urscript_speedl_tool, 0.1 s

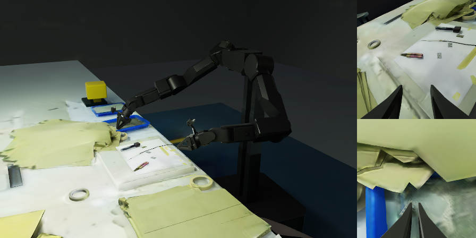R -385 788 1999, -50 82 -28, -47 1 88, 9. L 9 670 1459, -89 42 18, 29 20 94, 40. Camera 819, 0 34 94, 100 0 0

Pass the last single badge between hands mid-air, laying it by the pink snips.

speedl(in_tool([0.003, 0.037, -0.003, 0.00, -0.02, 0.02]), a=5) # right
rq_move(235) # right
speedl(in_tool([0.000, 0.000, 0.000, 0.00, 0.00, 0.00]), a=5) # left
rq_move(150) # left
